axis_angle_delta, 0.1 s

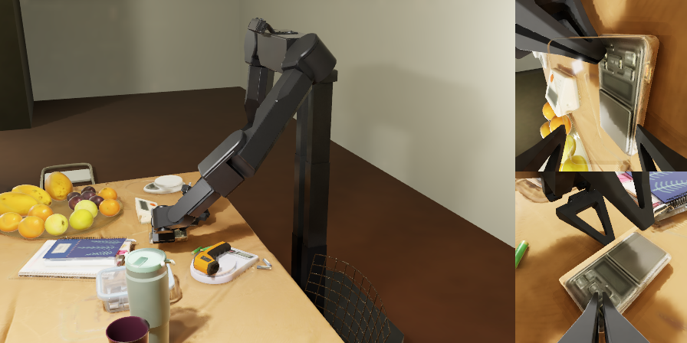R 509 93 29, 65 59 -48, 67 -74 0, 3. L 578 125 49, -12 -81 -57, 9 56 -82, 62. Base. Camera 833 1705 817, -32 -88 -34, -94 34 0

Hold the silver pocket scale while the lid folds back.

right position: -0.5 0.0 -0.5; rotation: -0.66 0.65 0.38 1.1; gripper: 0.4
left rotation: -0.68 -0.02 -0.73 0.1; gripper: 6.0
base: 0.0 0.0 0.0
